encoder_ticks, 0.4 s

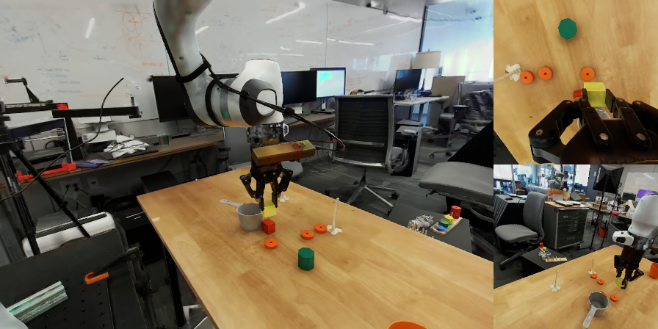R joints -6 28 17 -126 -17 153 -52, 546 114 127, 2 0 -100, -97 25 -2, 34. Camera 207 -354 425, 49 82 -31, 85 -53 -5
1975,2371,2237,616,1849,3793,1454,34

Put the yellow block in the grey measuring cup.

2048,2407,2239,680,1849,3750,1525,0
